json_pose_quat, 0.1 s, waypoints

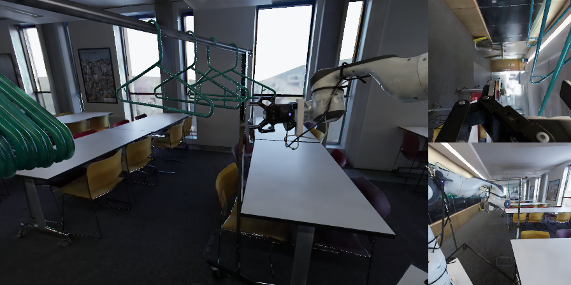R 626 165 592, 40 92 -4, 7 1 100, 77. Camera 48 703 732, 80 -53 -30, -55 -83 -1
{"arm": {"position": [0.626, 0.165, 0.592], "rotation": [0.123, 0.167, 0.701, 0.682], "gripper": 0.077}}

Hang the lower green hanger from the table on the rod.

{"arm": {"position": [0.607, 0.163, 0.563], "rotation": [0.127, 0.158, 0.694, 0.691], "gripper": 0.087}}
